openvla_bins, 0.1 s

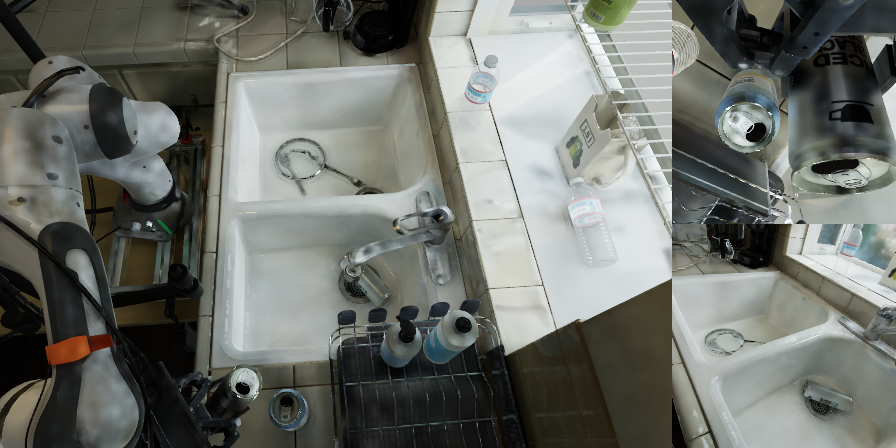R -171 285 710, 49 -8 87, -60 -75 28, 56. Camera 931, 0 -45 -89

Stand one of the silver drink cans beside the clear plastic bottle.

126 138 125 131 142 132 165
